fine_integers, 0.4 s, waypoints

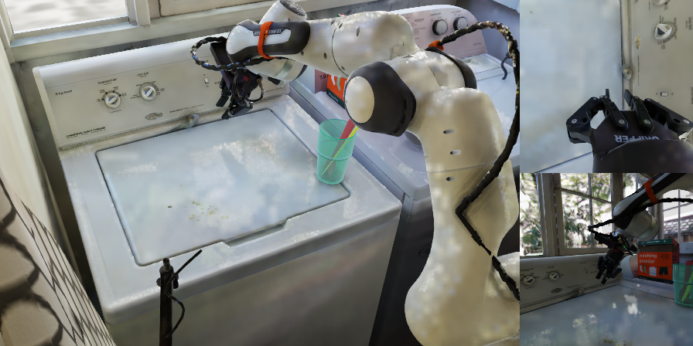R 815 89 81, 34 39 -86, 93 -4 36, 41. Camera -266 490 774, 71 -33 -62, -42 -91 0
81510,8855,8119,-20845,-21664,-8391,4074

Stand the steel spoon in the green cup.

86621,14073,6420,-20049,-21887,-8654,4011
